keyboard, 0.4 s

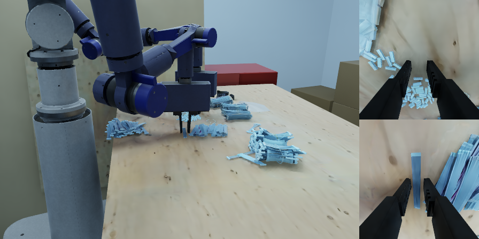R 16 351 908, 0 100 -1, 100 0 4, 17. L 60 353 1105, 1 100 0, 92 -1 -38, 21. Camera 365, 0 33 94, 100 0 0

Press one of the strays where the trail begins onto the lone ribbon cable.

R> x2 L> a1 r1 s3 x1
